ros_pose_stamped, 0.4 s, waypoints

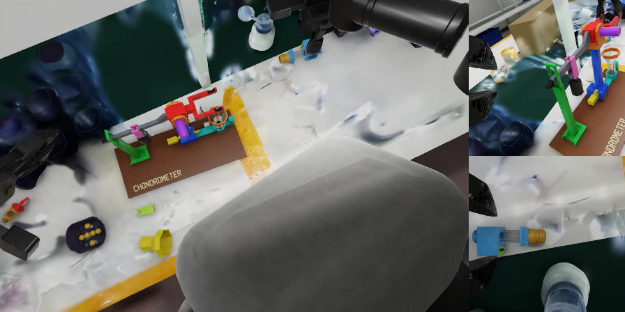R 535 -319 85, 1 -2 -100, 100 -9 1, 53. L 419 326 270, 58 -55 -60, -20 61 -76, 26. Camera 145 34 873, 19 -7 -98, -34 -94 0
right_pose: {position: {x: 0.5349, y: -0.3192, z: 0.0855}, orientation: {x: 0.738, y: 0.675, z: -0.001, w: 0.010}}
right_gripper: {position: 0.0527}
left_pose: {position: {x: 0.4186, y: 0.3264, z: 0.2702}, orientation: {x: -0.220, y: 0.866, z: -0.380, w: 0.238}}
left_gripper: {position: 0.0262}

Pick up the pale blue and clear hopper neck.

right_pose: {position: {x: 0.5381, y: -0.3194, z: 0.0769}, orientation: {x: 0.737, y: 0.676, z: -0.002, w: 0.009}}
right_gripper: {position: 0.0528}
left_pose: {position: {x: 0.4186, y: 0.3264, z: 0.2702}, orientation: {x: -0.219, y: 0.867, z: -0.380, w: 0.238}}
left_gripper: {position: 0.0269}
